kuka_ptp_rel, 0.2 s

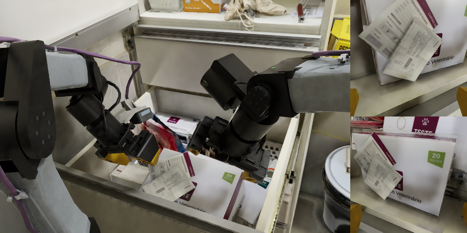R joints 49 76 57 -42 4 62, 218 8 -169, 36 32 -88, -16 -90 -40, 93. L joints 10 81 57 -65 30 33, 240 190 -195, 9 -49 -87, -41 -81 41, 93. Camera -241 -10 239, 82 18 -54, 16 -98 -9

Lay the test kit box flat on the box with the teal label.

R: PTP_REL {A1 -0.20, A2 1.52, A3 -2.99, A4 4.72, A5 -0.26, A6 0.00}
L: PTP_REL {A1 -0.43, A2 1.29, A3 -2.28, A4 3.62, A5 0.30, A6 -0.17}
